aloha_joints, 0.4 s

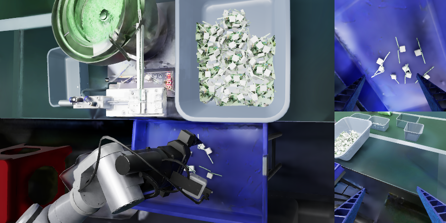R joints 55 -46 -43 -126 -110 47 -146, 231 -410 199, 73 32 -60, 39 -92 -2, 103. L joints -12 36 -39 -130 34 95 148, 191 111 19, -2 -21 -98, -90 44 -8, 103. Camera 301 -201 856, 2 41 -91, 1 -91 -41
[-0.201, 0.636, -0.684, -2.274, 0.599, 1.657, 2.591, 1.00, 0.958, -0.799, -0.743, -2.202, -1.924, 0.821, -2.550, 1.00]

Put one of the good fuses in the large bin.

[-0.509, 0.527, -1.032, -2.150, 0.493, 1.788, 2.610, 1.00, 0.958, -0.799, -0.743, -2.202, -1.924, 0.821, -2.550, 1.00]
